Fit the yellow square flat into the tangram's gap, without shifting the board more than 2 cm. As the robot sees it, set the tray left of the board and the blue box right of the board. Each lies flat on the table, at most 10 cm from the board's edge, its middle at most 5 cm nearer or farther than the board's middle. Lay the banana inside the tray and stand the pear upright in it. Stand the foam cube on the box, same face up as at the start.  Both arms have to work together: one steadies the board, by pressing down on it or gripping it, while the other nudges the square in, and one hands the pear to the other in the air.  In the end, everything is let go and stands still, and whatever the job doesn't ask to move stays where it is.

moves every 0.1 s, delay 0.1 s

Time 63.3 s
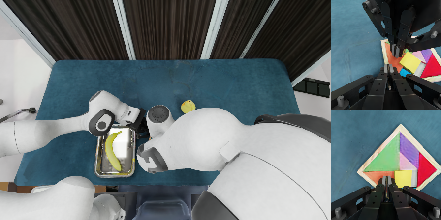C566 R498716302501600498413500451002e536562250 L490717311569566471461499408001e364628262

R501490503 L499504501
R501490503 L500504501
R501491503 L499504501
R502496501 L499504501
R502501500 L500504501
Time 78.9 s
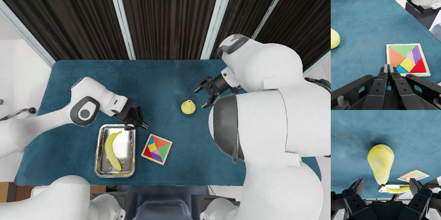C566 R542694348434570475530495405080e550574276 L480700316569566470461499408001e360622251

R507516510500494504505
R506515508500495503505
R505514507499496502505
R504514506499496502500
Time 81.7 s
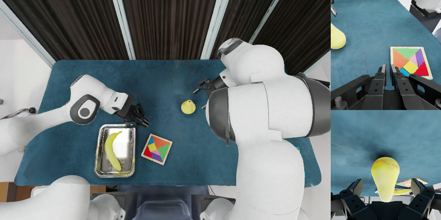C566 R541704350431566470538499408085e551583285 L482695319569567474466498406013e360621251

R476526493 L492469519502490513516
R482523496 L490470519502489514515
R486520499 L490470519502488514514
R488518499503502500500 L490467520502488514517
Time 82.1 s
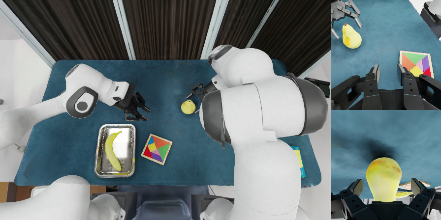C566 R534710347432566469539497408085e548584285 L482684326567572482477497403033e362615251

R489518499 L491465520502487514515
R490517499 L492468518502487513514
R492515500 L493467518501487512513
R494513502 L494467518501487512511
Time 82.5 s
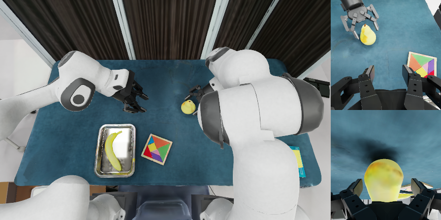C566 R532712346432566469539498408085e547585285 L481673333562578493490499400050e364606250

R495511503 L494472516501488511515e526445492
R496510503 L495478513501490510505e526449492
R496510503502501500460 L495489506500493508505
R496510503502501500460 L496498501499496506500
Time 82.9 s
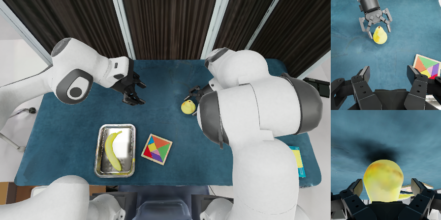C566 R532712346431566470539498408085e547585286 L481663339557582501501501400065e368598249

R496509502502501500460 L496503497498498505500
R498507501501501500460 L497503496498499504500
R498507500501500499460 L498503496498499503500
R499507499500500499460 L498503496498499503500
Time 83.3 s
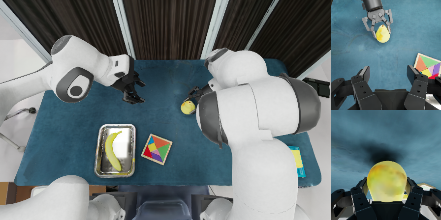C566 R531713346431566471538499407062e546585286 L480663340555583502503501400065e369594249

R499507499500500499460 L498503496499500503500
R499507499 L498503497500500504500
R499507499 L498502498501501503500
R500507499 L499502498
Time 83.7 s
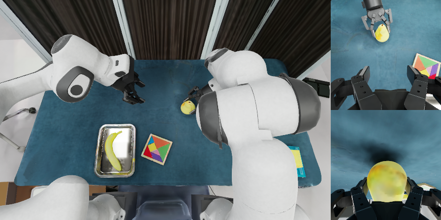C566 R531713346430566471538499407062e546585286 L480663340554584502505499400065e371592248

R500507499 L499502498
R499497499 L500501497
R499487499 L501500498
R492476498 L501499498
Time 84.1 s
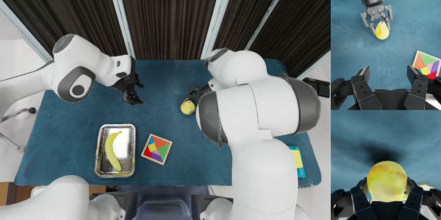C566 R531713346430566471538499407062e546585285 L479663339552586502504500400065e373589248

R486465497 L502499499
R475460494500502499490 L502498499
R466458491499504499490e501465468 L502498500
R470464490499504499490e503469471 L502498500
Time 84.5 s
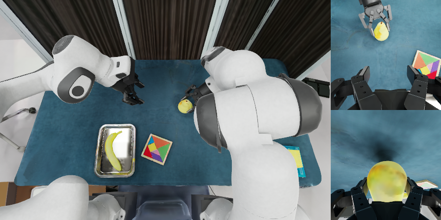C566 R526709347431567471539501408062e544582283 L479664339552585502504500400065e373589247

R466467488498505500490 L502498500
R464469487498505500490 L502498500
R461470487498506500490 L502498500
R457470487498506500490 L502498500
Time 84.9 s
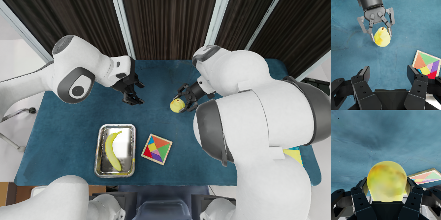C566 R515703344431568473537501407062e543576277 L479664339552585502504500400065e372589247

R455469487498506501490 L502498500
R457469488498505501490 L502499500
R470473491498504501490
R475475492498504501490
